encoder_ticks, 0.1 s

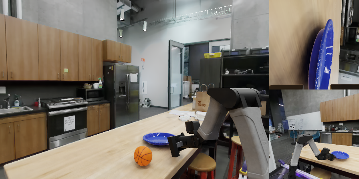R joints -41 114 46 43 -22 -100, 397 -309 48, 88 -26 -40, 38 -12 92, 5. Camera 84 473 406, 61 -79 -7, -79 -62 2
1586,3349,2571,2537,1799,911,5

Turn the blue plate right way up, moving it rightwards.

1580,3358,2550,2529,1804,900,0
